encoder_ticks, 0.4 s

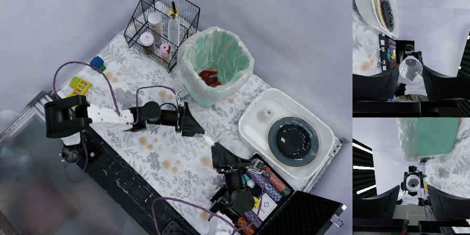R joints 1 87 27 62 -47 92, 343 -151 209, 67 74 0, -1 1 -100, 82. L joints -38 106 49 57 18 -91, 348 -68 208, 57 -82 1, 1 2 100, 59. Camera 188 -95 963, 18 16 -97, 66 -75 0
2058,3042,2352,2750,1513,3094,82,1621,3257,2610,2700,2257,1007,59

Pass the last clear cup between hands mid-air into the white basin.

2107,3029,2353,2724,1591,3085,83,1623,3257,2611,2694,2263,1009,48
